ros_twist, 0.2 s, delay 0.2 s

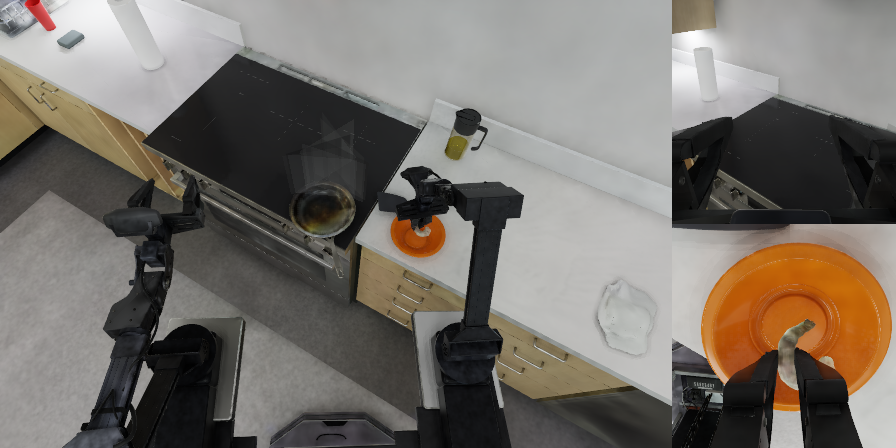R 404 -267 252, 2 1 -100, 17 -99 0, 12. L 300 307 650, 100 5 1, 5 -100 3, 78. Camera -134 -35 1269, 47 1 -88, 0 -100 -2

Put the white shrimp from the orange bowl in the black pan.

right_twist: {linear: {x: -0.001, y: 0.000, z: -0.004}, angular: {x: 0.00, y: 0.00, z: 0.00}}
right_gripper: {position: 0.011}
left_twist: {linear: {x: 0.000, y: 0.000, z: 0.000}, angular: {x: 0.00, y: 0.00, z: 0.00}}
left_gripper: {position: 0.078}
